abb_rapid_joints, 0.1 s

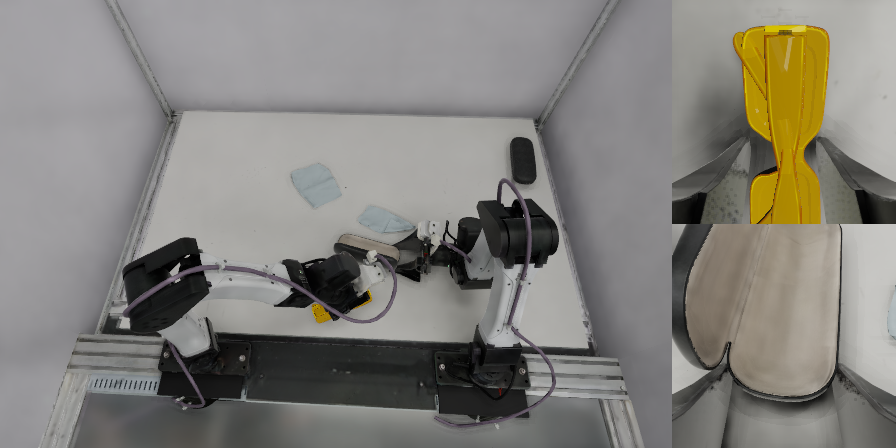R joints 5 119 23 65 -77 -29, 264 -123 17, 12 99 -12, 99 -12 0, 60. L joints -66 92 41 -4 -1 -2, 144 -3 18, 25 -50 -83, -90 -45 -1, 41. Camera -182 -12 960, 49 4 -87, 5 -100 -2
T_ROB_R: MoveAbsJ [4.9,118.7,23.0,65.4,-77.5,-29.2], vmax, fine, tool0;
T_ROB_R: g_MoveTo 60.3;
T_ROB_L: MoveAbsJ [-66.1,92.0,41.5,-4.0,-1.5,-2.3], vmax, fine, tool0;
T_ROB_L: g_MoveTo 41.5;

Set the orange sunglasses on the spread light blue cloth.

T_ROB_R: MoveAbsJ [4.9,119.5,22.6,66.8,-76.8,-28.2], vmax, fine, tool0;
T_ROB_R: g_MoveTo 54.9;
T_ROB_L: MoveAbsJ [-66.2,92.5,41.6,-4.2,-1.1,-2.0], vmax, fine, tool0;
T_ROB_L: g_MoveTo 34.2;
